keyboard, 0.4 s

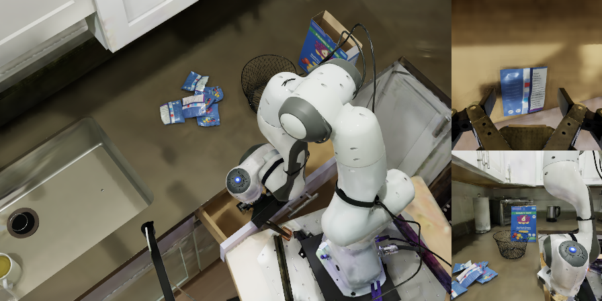R 116 1727 639, 24 95 20, 74 -32 59, 88. Camera 1575, 0 90 43, 100 0 0

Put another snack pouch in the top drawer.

> a21 r86 s17 k2 e1 j2 x1
